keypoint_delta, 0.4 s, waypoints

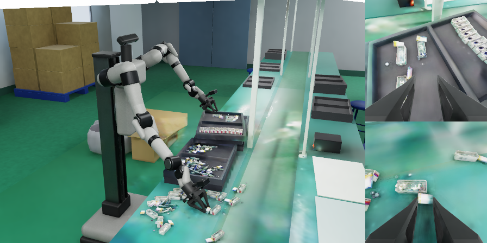R 100 859 1253, 63 62 -47, -59 -1 -80, 28. L 210 701 2121, 66 62 -41, -53 0 -85, 39. Camera 875, 0 34 94, 100 0 0

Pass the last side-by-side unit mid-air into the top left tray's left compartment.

R501480499496500493508500508 L511485432469491470494490462
